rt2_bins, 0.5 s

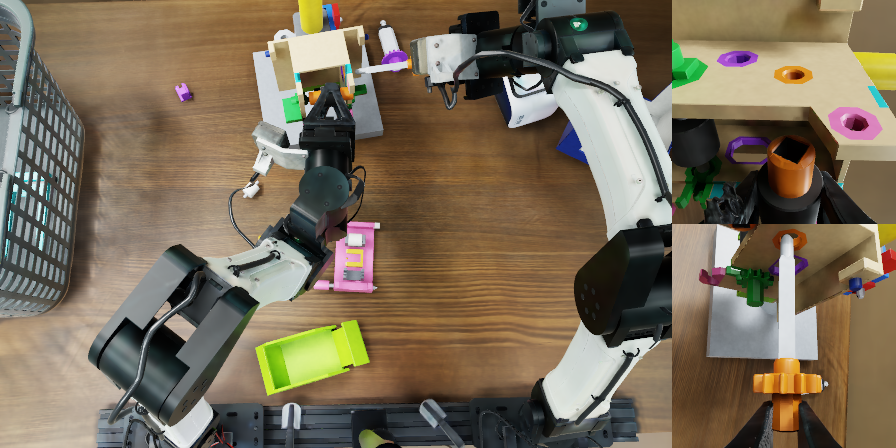R 477 -97 227, 36 62 -70, 84 12 54, 13. L 434 42 207, 100 -5 -1, 1 2 100, 27. Camera 44 41 903, 29 0 -96, -2 -100 0

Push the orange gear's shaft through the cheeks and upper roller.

0 132 130 128 130 129 130 255 128 128 128 128 128 128 255
